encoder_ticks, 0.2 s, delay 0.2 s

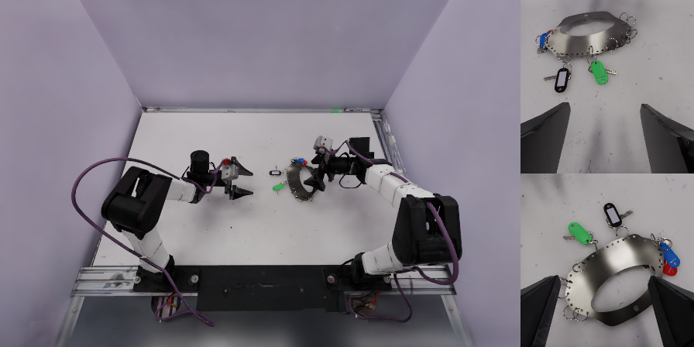R joints 2 87 51 -15 -53 -46, 340 -172 125, 35 81 -47, 92 -38 3, 84. L joints -19 105 39 45 67 28, 310 43 95, 5 -99 -15, -99 -3 -15, 69. Camera -110 11 854, 52 -1 -86, -1 -100 0
2072,3040,2632,1878,1445,1526,84,1835,3243,2494,2560,2806,2365,69

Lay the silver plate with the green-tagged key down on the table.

2009,3020,2685,1682,1396,1405,93,1835,3243,2494,2560,2806,2365,70
